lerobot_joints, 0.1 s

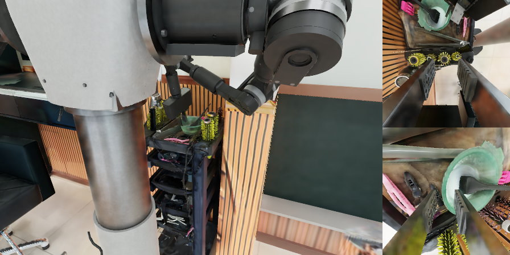R joints -42 102 30 -76 19 102 -9, 471 23 78, 32 -3 -95, 89 -32 32, 24. L joints -138 -87 139 -107 -53 120 15, 488 178 258, 0 -17 -99, -100 0 0, 31. Camera -393 -384 462, 85 35 -40, 38 -92 -1
{"right_j1.pos": -42.2, "right_j2.pos": 102.1, "right_j3.pos": 29.8, "right_j4.pos": -76.1, "right_j5.pos": 18.8, "right_j6.pos": 101.8, "right_j7.pos": -8.7, "right_grip.pos": 30, "left_j1.pos": -138.4, "left_j2.pos": -86.9, "left_j3.pos": 138.8, "left_j4.pos": -107.3, "left_j5.pos": -53.3, "left_j6.pos": 120.3, "left_j7.pos": 15.0, "left_grip.pos": 39}

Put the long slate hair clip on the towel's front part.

{"right_j1.pos": -43.2, "right_j2.pos": 102.9, "right_j3.pos": 28.3, "right_j4.pos": -82.2, "right_j5.pos": 18.8, "right_j6.pos": 107.3, "right_j7.pos": -5.1, "right_grip.pos": 30, "left_j1.pos": -138.4, "left_j2.pos": -86.9, "left_j3.pos": 138.8, "left_j4.pos": -107.3, "left_j5.pos": -53.3, "left_j6.pos": 120.3, "left_j7.pos": 15.0, "left_grip.pos": 40}
